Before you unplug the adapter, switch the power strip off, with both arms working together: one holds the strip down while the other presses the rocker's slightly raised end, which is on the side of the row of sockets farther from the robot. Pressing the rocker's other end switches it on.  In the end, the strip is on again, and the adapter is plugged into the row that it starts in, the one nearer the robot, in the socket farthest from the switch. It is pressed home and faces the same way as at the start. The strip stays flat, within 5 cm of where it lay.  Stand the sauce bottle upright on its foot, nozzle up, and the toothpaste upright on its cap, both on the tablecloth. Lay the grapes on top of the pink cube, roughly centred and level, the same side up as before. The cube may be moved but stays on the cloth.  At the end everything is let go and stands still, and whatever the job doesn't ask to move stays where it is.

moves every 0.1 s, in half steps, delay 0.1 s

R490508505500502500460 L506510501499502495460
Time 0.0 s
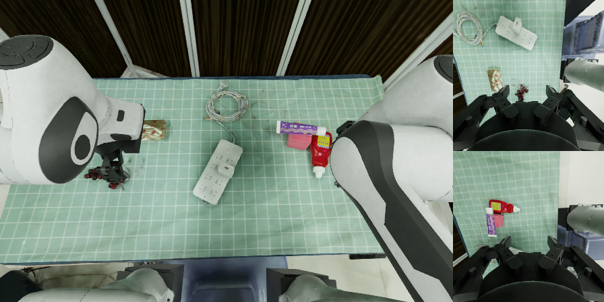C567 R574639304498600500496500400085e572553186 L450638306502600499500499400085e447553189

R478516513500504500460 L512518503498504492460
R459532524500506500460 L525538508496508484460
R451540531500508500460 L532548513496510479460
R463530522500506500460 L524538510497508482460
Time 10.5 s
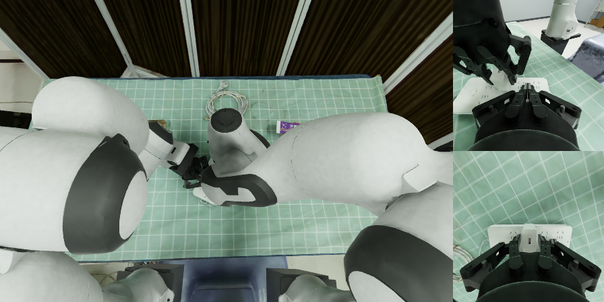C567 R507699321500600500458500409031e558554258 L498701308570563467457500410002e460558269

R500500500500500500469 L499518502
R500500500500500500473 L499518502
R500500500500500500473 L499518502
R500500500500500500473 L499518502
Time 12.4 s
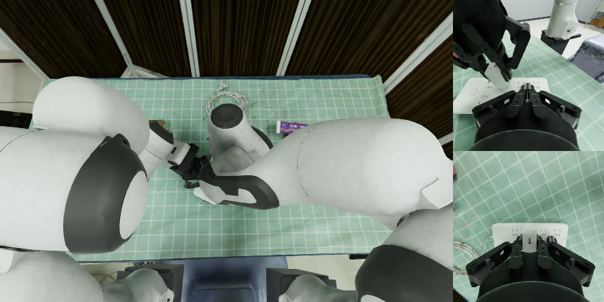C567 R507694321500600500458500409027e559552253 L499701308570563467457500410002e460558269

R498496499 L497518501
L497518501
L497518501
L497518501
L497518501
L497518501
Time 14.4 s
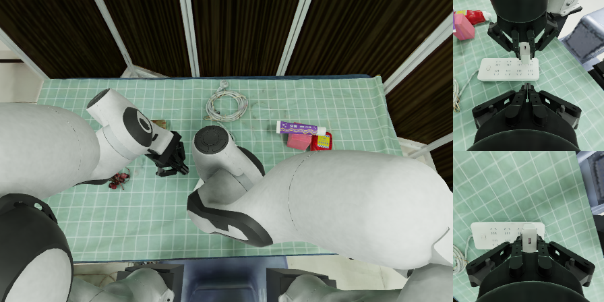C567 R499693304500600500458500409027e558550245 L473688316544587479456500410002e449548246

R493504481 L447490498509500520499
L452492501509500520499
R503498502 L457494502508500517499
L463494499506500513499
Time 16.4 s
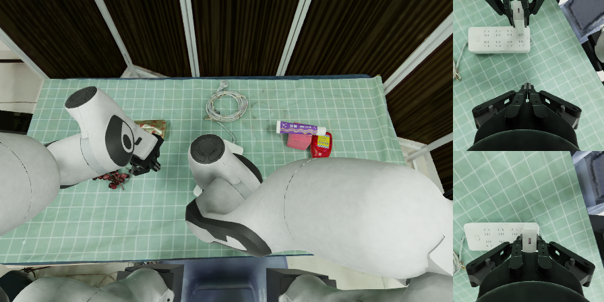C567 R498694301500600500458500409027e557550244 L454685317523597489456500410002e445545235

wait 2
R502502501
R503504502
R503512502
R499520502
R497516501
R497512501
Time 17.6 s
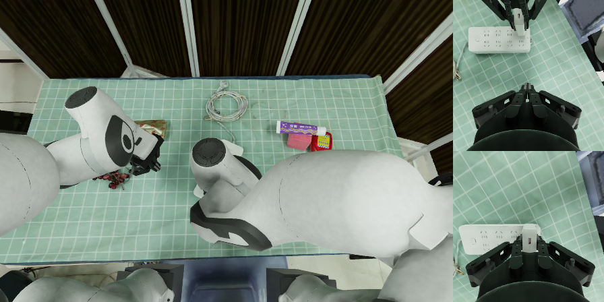C567 R499698302500600500458500409027e556551248 L454685317523597489456500410002e444545235

R497516501
R497516501
R499512502
R497506501
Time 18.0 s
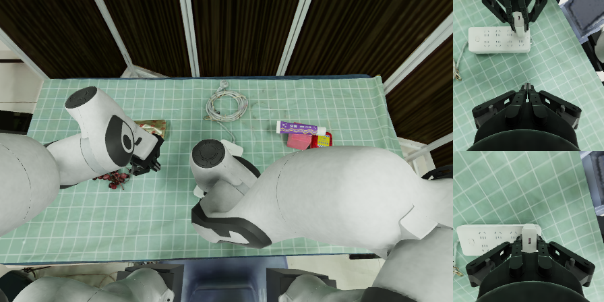C567 R499700302500600500458500409027e556552250 L454685317523597489456500410002e444545235

R497506501
R497506501
R497506501
R497506501
R497506501
R497506501499500502528
R497506501499500502528
R497506501499500502528
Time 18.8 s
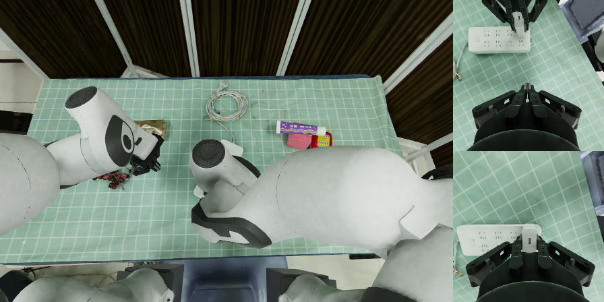C567 R498700302500600500458500409035e556552250 L454685317523597489456500410002e444545235

R499504502499500502520
R499500502500500500511
hold
hold
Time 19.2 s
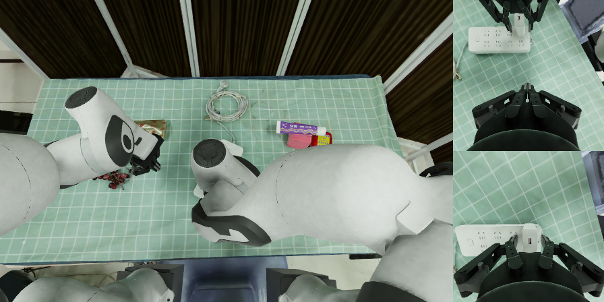C567 R498700302500600500458500409055e555552250 L454685317523597489456500410002e444545235

hold
hold
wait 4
R500472500
R501442498
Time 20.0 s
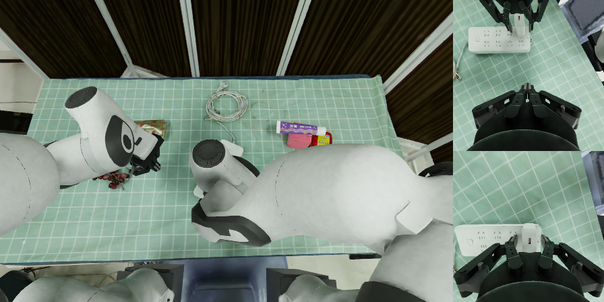C567 R498700302500600500458500409055e556551247 L454685317523597489456500410002e444545235

R510414515
R518410528
R527454552
R527492556
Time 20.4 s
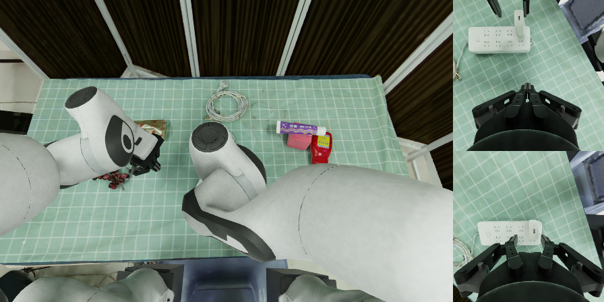C567 R501683308500600501458501409055e559548239 L454685317523597489456500410002e444545235

R523516551
R514510542
R508498526
R509500520
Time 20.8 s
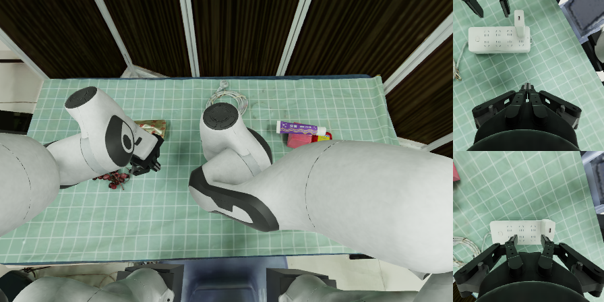C567 R504685316500600500458500409055e560549244 L454685317523597489456500410002e444545235

R511504521
R510504522
R507502519
R506502513
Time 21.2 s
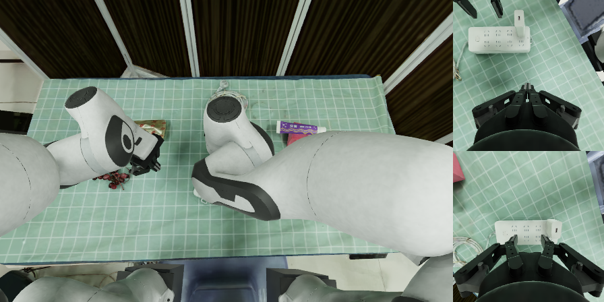C567 R506686320500600500458500409055e560549246 L454685317523597489456500410002e444545235

R506500513
R508502514
R506502513
R505502508
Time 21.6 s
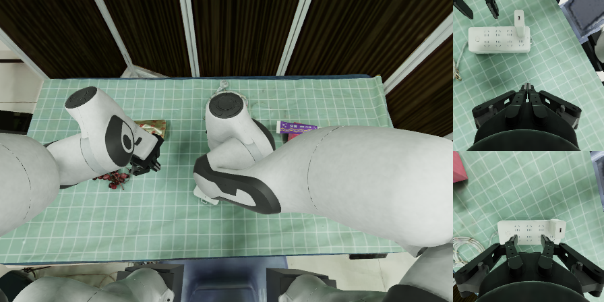C567 R507686322500600500458500409055e560550247 L454685317523597489456500410002e444545235

hold
hold
hold
R514506527500500500460
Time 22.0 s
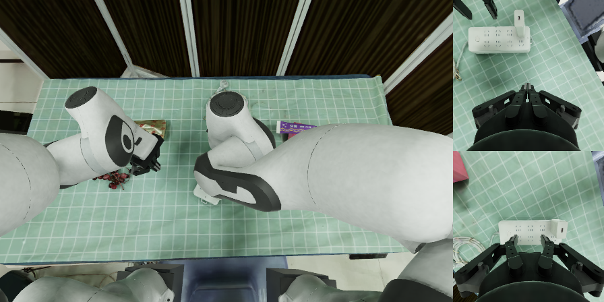C567 R507686323500600500458500409055e560551249 L454685317523597489456500410002e444545235

R523514554500500500460
R519514546500500500460
R514520542499500502460
R514520542502498501468
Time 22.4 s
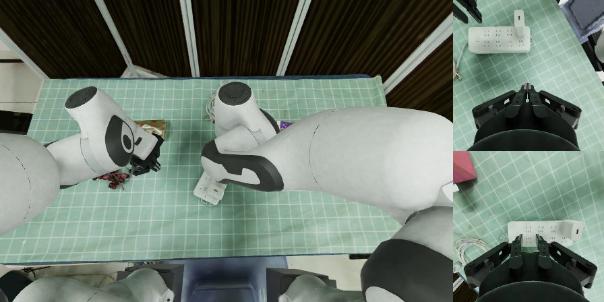C567 R511689331500600500458500409022e561553256 L454685317523597489456500410002e444545235

R523526558502498501478
R520524545500500500488
R502526515
R497526501
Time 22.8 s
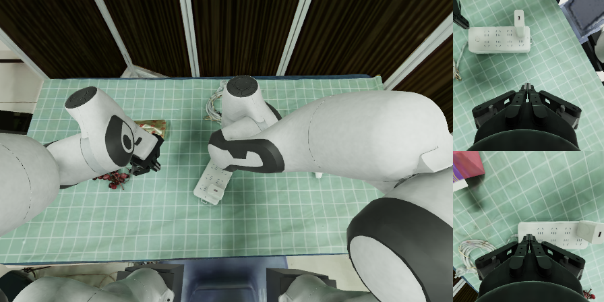C567 R515694339499600500458500409001e561556262 L454685317523597489456500410002e444545235

R497534501
R500528504
R500512504
R497510501
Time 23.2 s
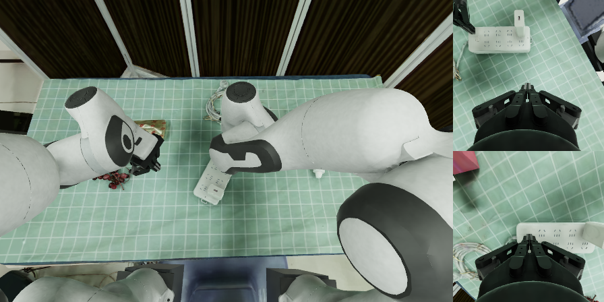C567 R515699339499600500458500409001e560558265 L454685317523597489456500410002e444545235

R499514502
R499516502
R499512502
R499508502
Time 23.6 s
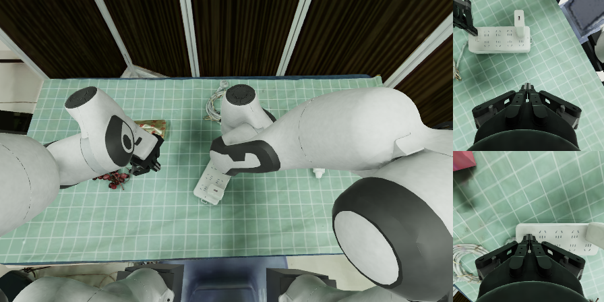C567 R515702339499600500458500409001e560559267 L454685317523597489456500410002e444545235

R497510501
R499512502
R499508502
R499506502
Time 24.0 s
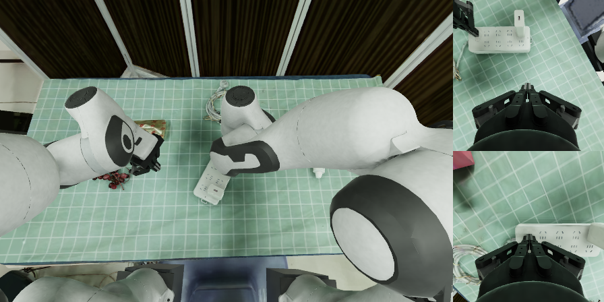C567 R515702339500600500458500409001e559560267 L454685317523597489456500410002e444545235

R499506502
R499506502
R499506502
R499506502
R499506502
R499506502
R499480502498496492540
R499454502496490484540
R515424507493486473540
R530412512491486469540
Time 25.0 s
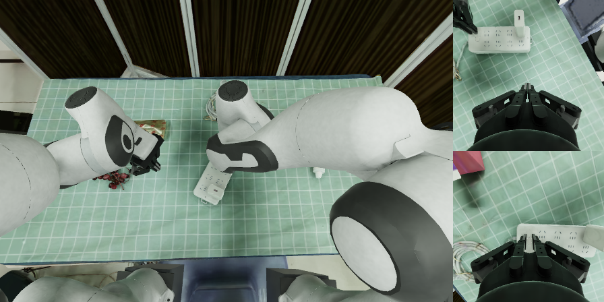C567 R515694339510599498465502406023e559558265 L454685317523597489456500410002e444545235

R556444520493488473540
R562472526495490481540
R567490524496492484540
R538492514496496491534
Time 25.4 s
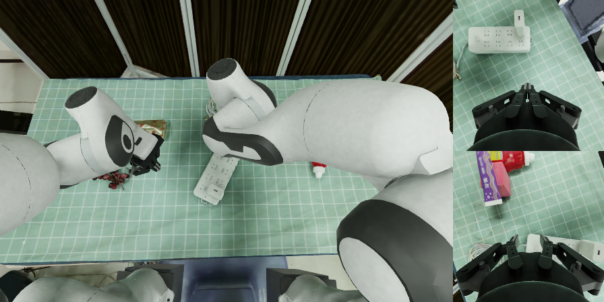C567 R528686343527596495472503404060e559556262 L454685317523597489456500410002e444545235

R534486518496496491525
R550488518496494488516
R569486528496492484506
R540492519498494492500
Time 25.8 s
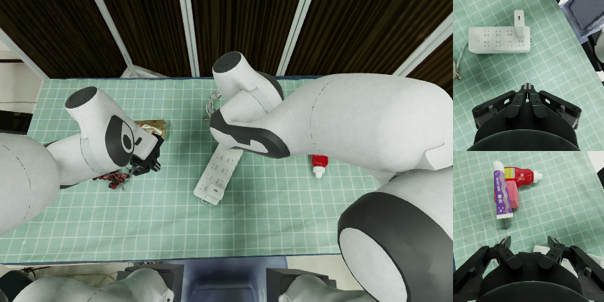C567 R539683348535593494476502403085e560557263 L454685317523597489456500410002e444545235

R536492515498494492500
R548488517496494488500
R572484528495494485500
R540492519498496492500
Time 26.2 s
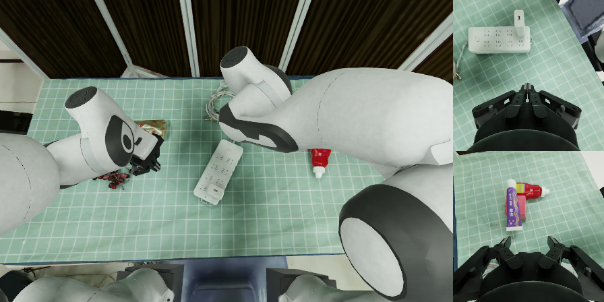C567 R549681352543590493481501402085e561557264 L454685317523597489456500410002e444545235

R535494516498494492500
R542490516497492489500
R556486523496494488500
R544490520496496491500
